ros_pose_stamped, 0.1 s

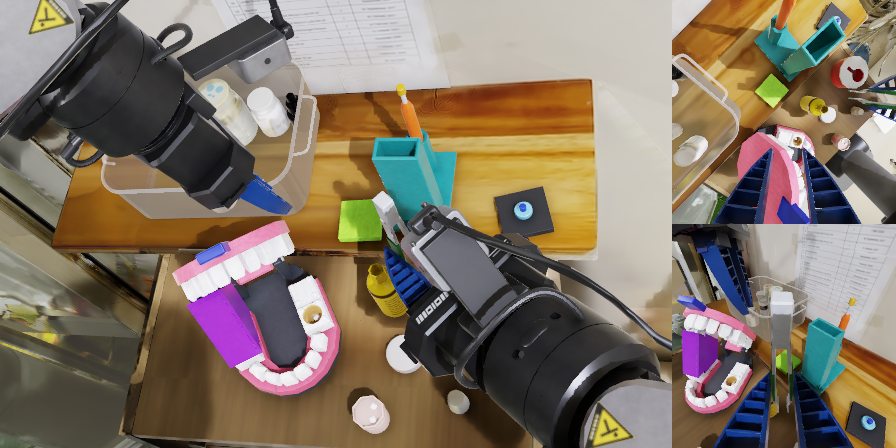R 417 -43 120, 63 69 -36, 74 -67 1, 19. L 456 81 144, 0 -30 -95, -66 -72 22, 30. Camera 151 -195 717, 42 31 -85, 14 -95 -28
right_pose: {position: {x: 0.4171, y: -0.0435, z: 0.1204}, orientation: {x: -0.751, y: -0.337, z: -0.519, w: 0.228}}
right_gripper: {position: 0.0185}
left_pose: {position: {x: 0.4558, y: 0.0814, z: 0.1441}, orientation: {x: 0.926, y: -0.346, z: 0.054, w: 0.141}}
left_gripper: {position: 0.0297}

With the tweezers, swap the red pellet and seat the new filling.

right_pose: {position: {x: 0.4346, y: -0.0672, z: 0.1120}, orientation: {x: -0.762, y: -0.309, z: -0.528, w: 0.213}}
right_gripper: {position: 0.0163}
left_pose: {position: {x: 0.4559, y: 0.0813, z: 0.1443}, orientation: {x: 0.926, y: -0.346, z: 0.054, w: 0.140}}
left_gripper: {position: 0.0298}
